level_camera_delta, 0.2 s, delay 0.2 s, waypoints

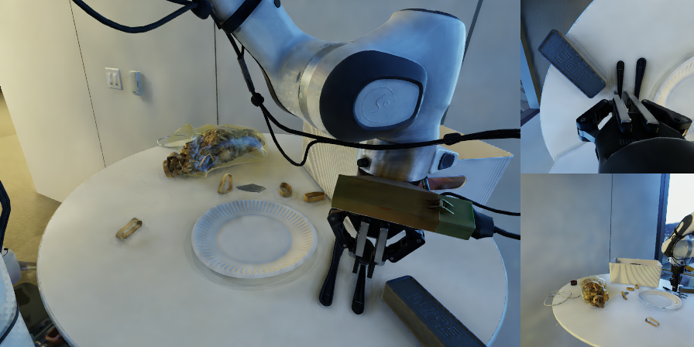R 174 325 349, 0 100 0, -93 0 38, 18. Camera 346, 2 44 90, 100 -4 0

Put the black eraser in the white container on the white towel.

R506453491500483500544
